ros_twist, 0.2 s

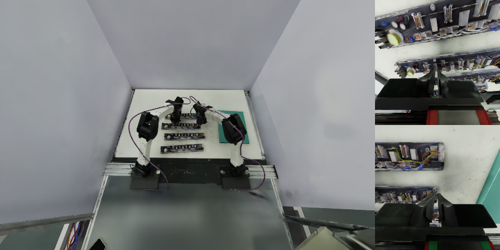R 385 -91 43, 42 -1 -91, -2 -100 0, 6. L 378 109 46, 19 -2 -98, -16 -99 -1, 4. Camera -175 7 967, 50 1 -86, 0 -100 -1

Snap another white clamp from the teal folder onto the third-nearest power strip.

right_twist: {linear: {x: 0.000, y: -0.001, z: -0.004}, angular: {x: 0.01, y: 0.02, z: -0.01}}
right_gripper: {position: 0.000}
left_twist: {linear: {x: 0.000, y: 0.000, z: 0.000}, angular: {x: -0.02, y: 0.00, z: 0.00}}
left_gripper: {position: 0.004}
